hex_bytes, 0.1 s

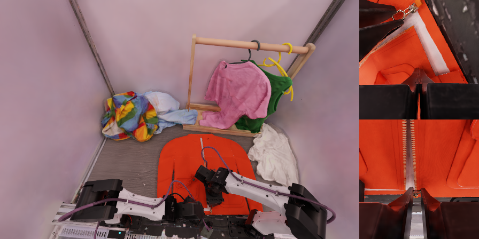R 168 798 138, 1 100 -2, 100 -1 -1, 13. L 88 801 141, 61 77 20, -49 56 -67, 0. Camera 832, 1 76 65, 100 -1 0

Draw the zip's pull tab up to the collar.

8027FE80481380380DFFF8167F5811800800800FFF
